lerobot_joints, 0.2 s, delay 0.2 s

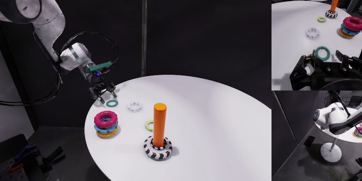R joints 20 49 11 -92 -54 103 -34, 587 129 27, 5 -77 -63, -100 -9 3, 80. Camera 189 -489 481, 60 63 -48, 72 -70 -2
{"j1.pos": 20.0, "j2.pos": 48.6, "j3.pos": 10.8, "j4.pos": -91.6, "j5.pos": -54.1, "j6.pos": 102.6, "j7.pos": -34.3, "grip.pos": 91}

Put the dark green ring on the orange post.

{"j1.pos": 19.4, "j2.pos": 49.6, "j3.pos": 10.3, "j4.pos": -91.8, "j5.pos": -55.8, "j6.pos": 105.1, "j7.pos": -33.4, "grip.pos": 90}
